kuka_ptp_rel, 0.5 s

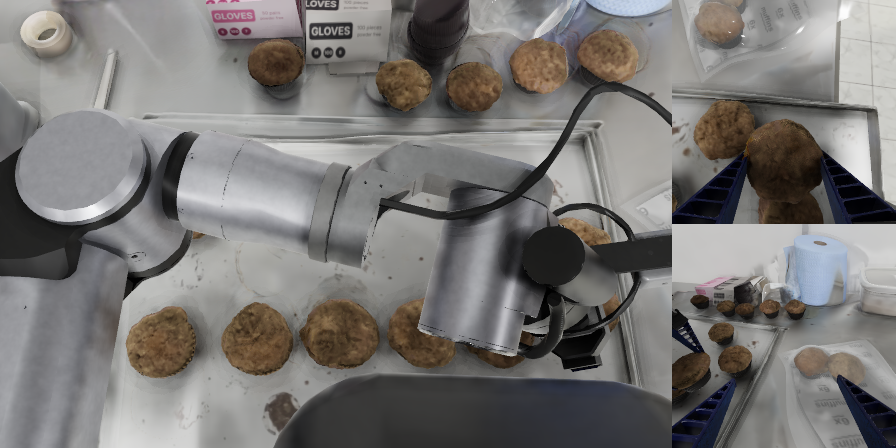R joints 76 -51 -50 -124 11 -42 -8, 237 -421 165, 89 35 -29, 36 -93 -4, 103. L joints -96 22 -68 -103 75 59 64, 251 -231 97, 3 -61 -79, -99 -13 6, 68. Camera 136 27 698, 32 1 -95, 3 -100 0

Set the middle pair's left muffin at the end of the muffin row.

L: PTP_REL {A1 -3.36, A2 -3.44, A3 -2.84, A4 1.68, A5 -0.48, A6 -0.63, A7 0.13}
L: GRIP(66.5)
